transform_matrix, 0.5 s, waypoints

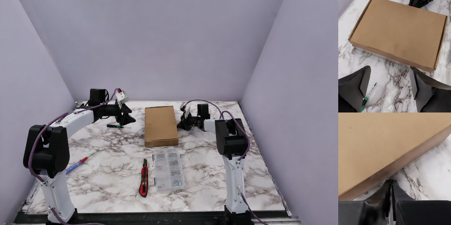R 537 -132 29, 43 80 -42, 87 -49 -2, 0. L 490 128 168, 38 -84 -38, -91 -41 -1, 61. Camera -126 -44 816, 70 -3 -71, -2 -100 2
right matrix: 0.219 0.873 0.435 0.537 0.359 -0.486 0.797 -0.132 0.907 -0.019 -0.420 0.029; gripper: 0.000
left matrix: 0.149 -0.914 0.378 0.490 -0.348 -0.407 -0.845 0.128 0.926 -0.006 -0.378 0.168; gripper: 0.061

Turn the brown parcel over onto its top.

right matrix: 0.224 0.873 0.432 0.537 0.364 -0.487 0.794 -0.132 0.904 -0.021 -0.427 0.029
left matrix: 0.096 -0.966 0.238 0.490 -0.318 -0.257 -0.913 0.125 0.943 0.012 -0.332 0.142; gripper: 0.060
